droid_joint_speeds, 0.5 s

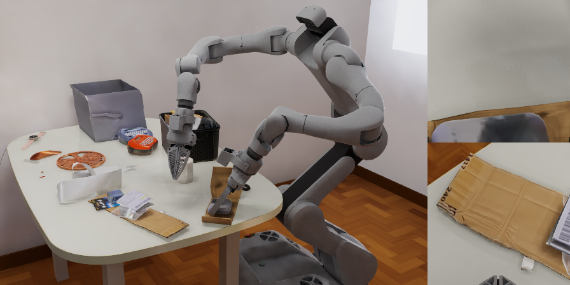R joints 34 -18 -89 -78 94 -58 -10, 595 122 127, 29 40 -87, 81 -58 0, 0. L joints 41 68 24 -128 -76 61 12, 458 178 20, 41 -32 -86, -61 -79 1, 102. Camera 1025 1683 841, -32 -88 -34, -94 34 0

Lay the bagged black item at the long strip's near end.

[0.00, 0.00, 0.00, 0.00, 0.00, 0.00, 0.00, 1.00, 0.00, 0.00, 0.03, 0.01, 0.03, -0.03, -0.01, 0.13]
